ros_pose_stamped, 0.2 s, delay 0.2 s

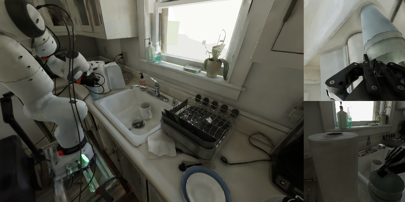R 316 414 163, 40 49 -78, -65 75 14, 6. Camera 6 -600 576, 58 61 -54, 72 -69 -1
pose: {position: {x: 0.3161, y: 0.4141, z: 0.1626}, orientation: {x: -0.310, y: 0.890, z: 0.177, w: 0.284}}
gripper: {position: 0.0059}

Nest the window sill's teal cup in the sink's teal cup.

pose: {position: {x: 0.3160, y: 0.4135, z: 0.1629}, orientation: {x: -0.310, y: 0.891, z: 0.175, w: 0.283}}
gripper: {position: 0.0236}
